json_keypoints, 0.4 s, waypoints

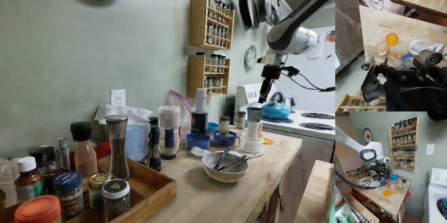R 374 -198 194, 17 7 -98, -18 98 3, 84. Camera 94 733 317, 68 -71 -19, -72 -69 1
{"arm": {"points": [352.8, -205.7, 311.5, 383.1, -248.9, 191.8, 364.4, -146.8, 195.3]}}

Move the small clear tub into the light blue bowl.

{"arm": {"points": [351.9, -298.4, 221.1, 412.8, -328.2, 109.2, 368.9, -233.8, 108.6]}}
